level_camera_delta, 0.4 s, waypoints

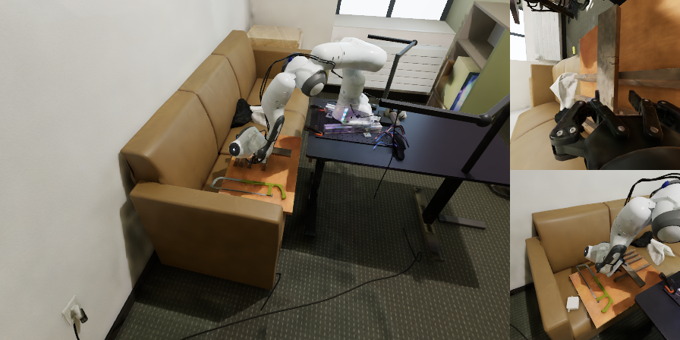R 42 1069 1321, 42 59 69, -14 79 -59, 59. Camera 1197, 0 68 73, 100 0 0

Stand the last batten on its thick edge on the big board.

R493515508526475512498
